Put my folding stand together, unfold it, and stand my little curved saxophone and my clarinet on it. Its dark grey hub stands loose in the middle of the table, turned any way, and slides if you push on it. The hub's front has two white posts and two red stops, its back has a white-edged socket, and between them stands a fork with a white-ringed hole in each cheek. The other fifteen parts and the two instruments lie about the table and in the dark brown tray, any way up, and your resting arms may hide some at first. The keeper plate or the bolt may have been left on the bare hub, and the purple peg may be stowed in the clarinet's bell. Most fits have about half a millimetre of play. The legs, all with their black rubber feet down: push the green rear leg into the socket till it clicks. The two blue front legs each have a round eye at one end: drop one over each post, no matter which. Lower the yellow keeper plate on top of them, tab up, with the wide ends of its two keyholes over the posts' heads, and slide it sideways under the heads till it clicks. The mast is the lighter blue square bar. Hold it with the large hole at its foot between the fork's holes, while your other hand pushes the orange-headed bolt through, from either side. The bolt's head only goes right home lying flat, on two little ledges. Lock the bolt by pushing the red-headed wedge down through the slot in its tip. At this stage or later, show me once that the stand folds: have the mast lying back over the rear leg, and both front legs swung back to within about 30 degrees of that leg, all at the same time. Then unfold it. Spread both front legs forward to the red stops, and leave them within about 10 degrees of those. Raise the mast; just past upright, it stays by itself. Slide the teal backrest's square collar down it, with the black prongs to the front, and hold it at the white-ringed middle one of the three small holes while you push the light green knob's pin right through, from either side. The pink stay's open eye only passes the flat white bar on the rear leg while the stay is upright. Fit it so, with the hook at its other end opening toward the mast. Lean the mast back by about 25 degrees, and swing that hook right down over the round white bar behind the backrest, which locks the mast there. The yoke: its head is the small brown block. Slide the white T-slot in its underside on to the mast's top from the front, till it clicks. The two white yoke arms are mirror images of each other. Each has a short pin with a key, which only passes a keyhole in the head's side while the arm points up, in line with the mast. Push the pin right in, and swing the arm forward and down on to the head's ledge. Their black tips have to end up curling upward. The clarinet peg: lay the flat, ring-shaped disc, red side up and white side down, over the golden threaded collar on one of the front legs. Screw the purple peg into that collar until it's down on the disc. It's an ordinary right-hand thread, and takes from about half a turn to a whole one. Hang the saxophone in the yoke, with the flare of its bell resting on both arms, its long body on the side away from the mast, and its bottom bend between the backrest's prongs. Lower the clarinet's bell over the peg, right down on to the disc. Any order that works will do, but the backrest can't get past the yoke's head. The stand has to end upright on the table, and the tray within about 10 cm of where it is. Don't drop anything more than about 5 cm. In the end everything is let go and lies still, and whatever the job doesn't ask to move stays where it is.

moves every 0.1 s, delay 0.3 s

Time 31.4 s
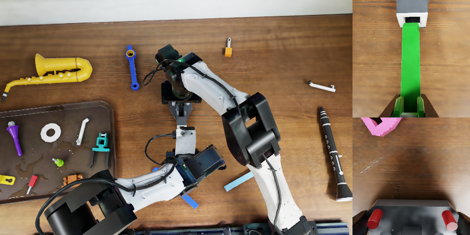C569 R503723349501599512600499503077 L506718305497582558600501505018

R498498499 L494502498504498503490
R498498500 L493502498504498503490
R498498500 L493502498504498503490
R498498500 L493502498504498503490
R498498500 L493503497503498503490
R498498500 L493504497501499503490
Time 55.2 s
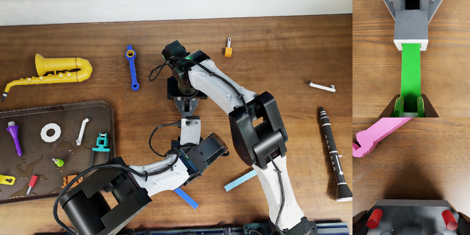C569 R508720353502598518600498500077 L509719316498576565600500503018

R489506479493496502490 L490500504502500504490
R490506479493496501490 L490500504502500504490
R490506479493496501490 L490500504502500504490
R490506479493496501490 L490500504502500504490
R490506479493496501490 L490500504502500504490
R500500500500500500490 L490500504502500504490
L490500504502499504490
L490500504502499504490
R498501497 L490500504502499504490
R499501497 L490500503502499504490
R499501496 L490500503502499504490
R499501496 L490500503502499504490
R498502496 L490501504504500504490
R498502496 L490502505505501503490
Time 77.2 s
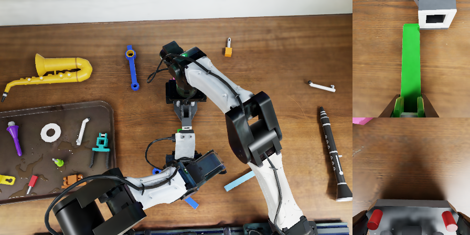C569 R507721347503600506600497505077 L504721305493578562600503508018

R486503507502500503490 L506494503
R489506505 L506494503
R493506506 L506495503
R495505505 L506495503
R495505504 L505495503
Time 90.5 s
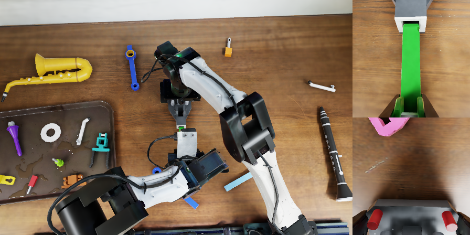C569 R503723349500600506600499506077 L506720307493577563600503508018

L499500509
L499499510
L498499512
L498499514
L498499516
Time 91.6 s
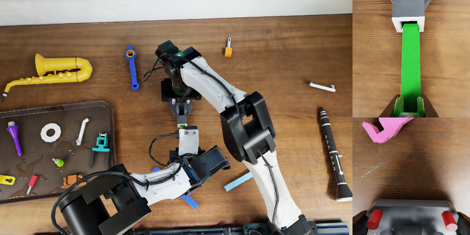C569 R504723350501600508600498505077 L507720308493578562600503507018

R496500497 L496499515
R496500496 L495500514
R496500496 L495499514
R496500496 L495499514
R496500496 L495499514
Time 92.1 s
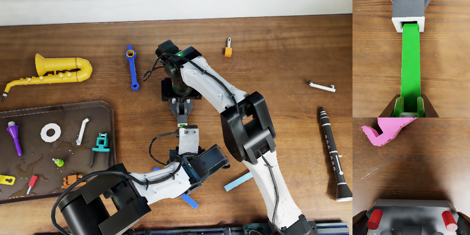C569 R504722351502600508600498505077 L507720309493578562600503507018

R496500496 L495499514
R496500497 L495499514
R496500497 L495499514
R497500497 L495500514
R496500497 L495499514
R497501497 L495499514
R496500497 L495498513
R496501496 L494497512
R496501496 L493496512
R497500497 L492495512
R497501497 L492496512
R497501497 L491496513
R497501497 L491496513
R497501497 L491496513
R497501497 L491496513
R497501497 L491496513
R497501497 L491496513
R497501496 L491496513
R497501496 L492496512
R497501496 L492496512
R497501497 L492495513502498499490
R497501496 L491496512502498499490
R497501497 L491496512502498499490
R497501496 L491496512502498499490
R497501496 L491496512
R497501496 L492496507
R497501496 L493497501502499500490
R497501496 L493497495501500500490
R497501496 L493498491
R497501497 L493498491
R496501500 L493499491501500500490
R498501502 L494499490
R500501502 L494499489501501500490
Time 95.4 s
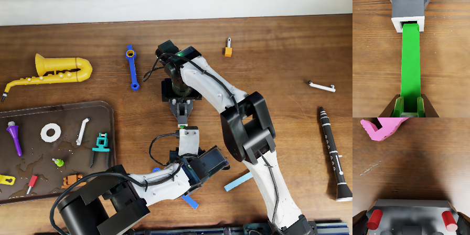C569 R504722349502600507600498506077 L507720307494578562600504506018

R501501504 L496499490
R505501506 L495498495
R510501509503502497490 L494498499
R510501510503502497490 L494498501
R509501508502502497490 L494498502501499499490
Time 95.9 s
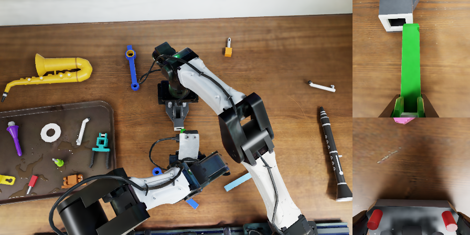C569 R500722347498600504600502507077 L507720305493578563600504505018

R507500507502501497490 L495498503
R506500507502501498490 L495498504501498499490
R506500506 L495498504
R504499505 L495498503
R503499504 L495498503
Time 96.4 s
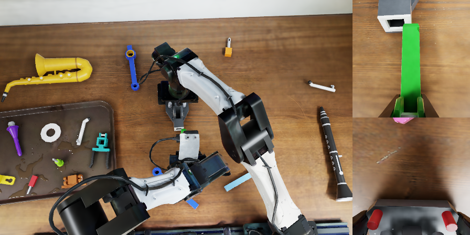C569 R501723347499600504600501507077 L507720305494578563600504505018

R501499503 L495498503
R499499502 L495498503
R498499501 L495498503
L496498502
L497498501
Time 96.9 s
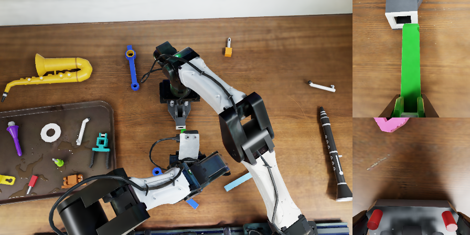C569 R502723348501600505600499506077 L507720305494578563600504505018

L498499500
L498499499
L497500499
L498500499
hold
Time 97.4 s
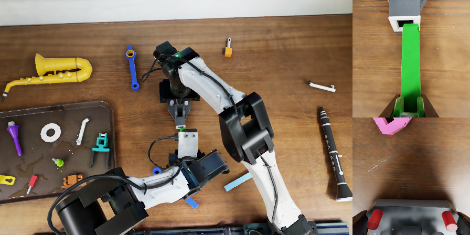C569 R502723349501600506600499506077 L506720306494577563600503507018

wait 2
L498501501
L497501501
L497501502500499501490
L498501503
L499500502
hold
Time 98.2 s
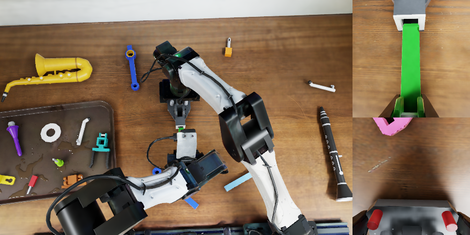C569 R502723349500600506600499506077 L505720306493577563600503507018

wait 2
L501501502
L501501503500499500490
L502501504
L502501505
L503501506
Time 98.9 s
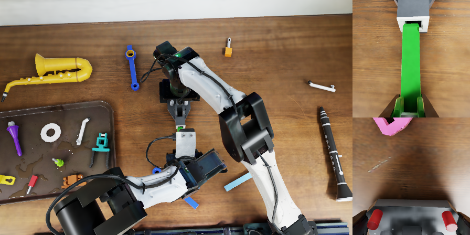C569 R502723349500600506600499506077 L505720307492577563600503508018

L503501507
L504501506
L504501506
L504501506
L504501506
L504501506
R501501498 L504500505
R501501498 L504499504
R499501496 L503499503
R499501496 L502499502
R500501497 L502499502
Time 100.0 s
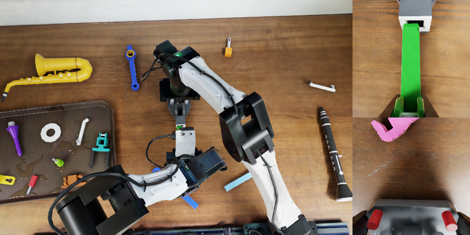C569 R502722350501600507600499505077 L505720308492577563600503509018

R499501496 L501499501
R499501497
R499501497
R499501497 L501499501
R499501497
R499501497
R500501497
R499501497
R500501497
R500501497 L501499501
R500501497 L502499501
R500501497 L502499502
R500501497 L503499502
R499501497 L503499502
R500501497 L504499502
R499501497 L504499502
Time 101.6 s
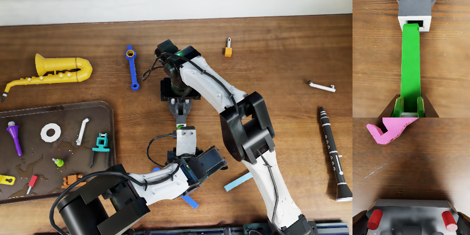C569 R503722350501600507600499505077 L505720308492577563600504509018

R499501497 L503499502
R499501497 L503499502
R499501497 L503499502
R499501497 L503499502
R499501497 L503499502
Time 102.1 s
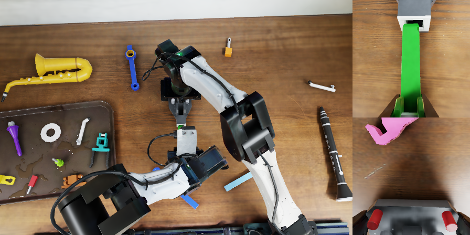C569 R503722350501600507600499505077 L505720308491578563600504509018

R499501497 L503499502
R499501497 L503499502
R499501497 L503499502
R499501497 L503499502
R499500497 L503499502
R499501497 L503499502
R499501497 L503498502
R499501497 L503498501
R499501497 L503498501
R499501497 L504497501
R499501497 L504497501501499498490
R499501497 L504496501
R499501497 L504496501
R499501497 L504496501
R499501497 L504496501
R499501497 L504496501
R499501497 L503496501
R499500497 L503496501
R499500497 L502496501
R499500497 L502496501
R499501497 L501497501
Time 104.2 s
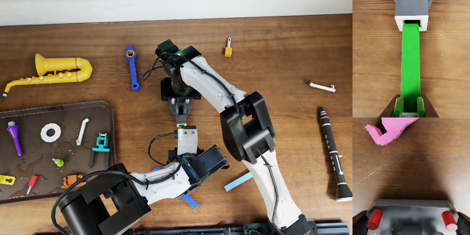C569 R503722350500600507600499505077 L506720308492578562600504508018

R499500497 L501497501
R499500497 L501497501
R499500497 L501497501
R499500497 L500497501
R499500498 L499498501
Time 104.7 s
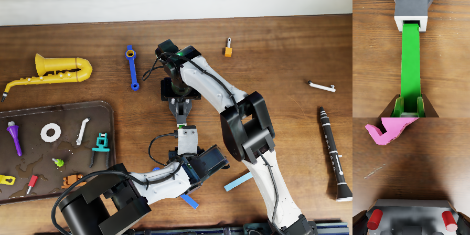C569 R503722350500600507600499505077 L506720308492578562600503509018

L498501499
R498499502 L498501498
R499499504 L498501498
R499499504 L498501498
R499499504 L497501498499502500490
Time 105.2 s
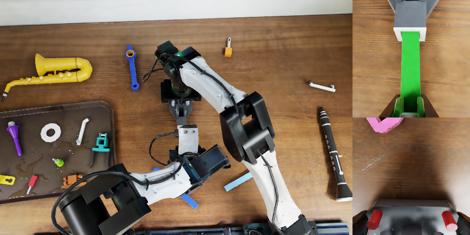C569 R503723348501600505600499506077 L507719309492577564599502510018

R499499504 L495501498499503500490
R499499503 L493501498499504500490
R499499503 L492501497498505501490
R500499502 L492501498498504501490
R500499502 L493501499498503501490
R500499502 L494501501
R501499502 L494500502
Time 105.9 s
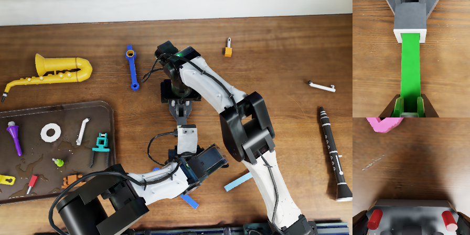C569 R503723348501600505600499506077 L506719309494577564600502508018

R501499502 L495500503
R501500503 L496500503
R502499503 L497500504
R501499503 L497500504
R501499503 L498500505
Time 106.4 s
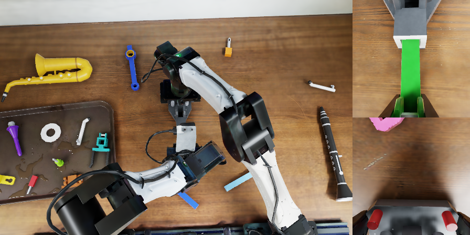C569 R503723348501600505600499505077 L505719311494577564600502506018

R502499502 L498500505
R502500502 L499500505
R502500502 L499500504
R502499501 L499500504
L499500504
